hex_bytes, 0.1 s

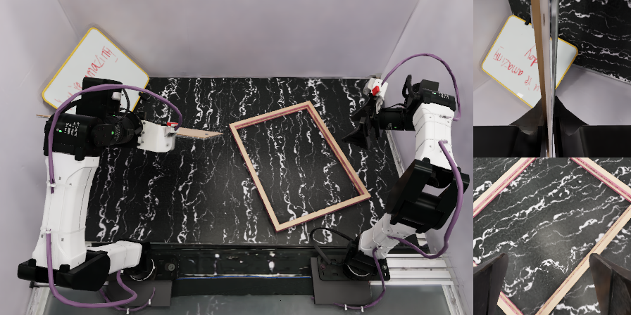R 329 721 535, -79 46 40, 46 2 89, 86. L -263 602 444, 12 79 60, -13 61 -78, 5. Camera 957, 0 86 51, 100 0 0

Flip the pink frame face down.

8008008008008008000008837DF81E80881480AFFF
